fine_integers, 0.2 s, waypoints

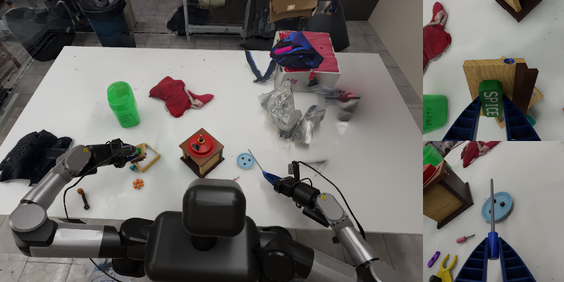R 345 -256 67, 64 65 -41, 43 -74 -51, 14. L 406 350 124, 53 -46 -71, -85 -25 -47, 28. Camera -130 -32 1051, 55 3 -83, 5 -100 0
34488,-25591,6672,-21669,-2147,-10819,1353,40571,34964,12366,-21679,19217,-12000,2794

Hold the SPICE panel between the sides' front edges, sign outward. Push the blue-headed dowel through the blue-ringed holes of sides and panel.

33937,-24699,6887,-21338,-1970,-10462,0,40315,33887,12607,-22700,18325,-12668,0
